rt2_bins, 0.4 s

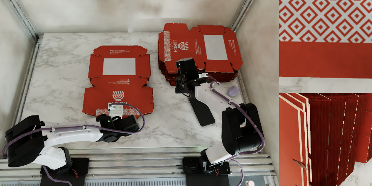R 401 -210 114, 67 2 -75, -74 -3 -67, 91. L 176 85 73, 53 0 -85, 0 -100 0, 93. Camera -136 0 967, 46 -1 -89, 0 -100 2

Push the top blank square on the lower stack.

0 131 128 128 128 128 129 2 128 128 128 128 128 128 0
